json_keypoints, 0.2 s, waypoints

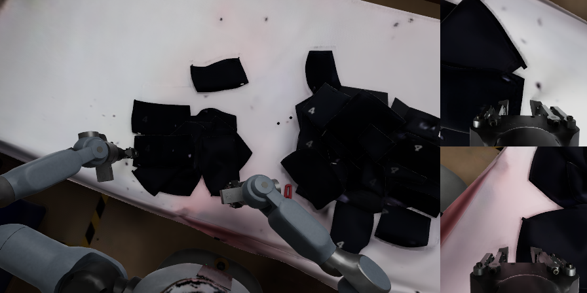R 365 64 16, 4 33 -94, 84 50 20, 36. L 379 452 16, 32 -6 -94, -43 88 -20, 36. Camera 131 -2 1228, 31 12 -94, 37 -93 0
{"right": {"points": [360.4, 25.2, 128.9, 340.9, 50.2, 9.8, 388.4, 78.4, 21.3]}, "left": {"points": [340.1, 458.9, 129.1, 366.7, 476.8, 10.1, 391.0, 427.3, 21.4]}}

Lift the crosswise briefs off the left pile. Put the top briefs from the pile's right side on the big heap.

{"right": {"points": [360.0, 24.8, 126.8, 339.9, 49.2, 7.7, 387.5, 77.4, 18.8]}, "left": {"points": [340.0, 459.1, 129.0, 366.6, 476.9, 10.0, 390.9, 427.5, 21.3]}}
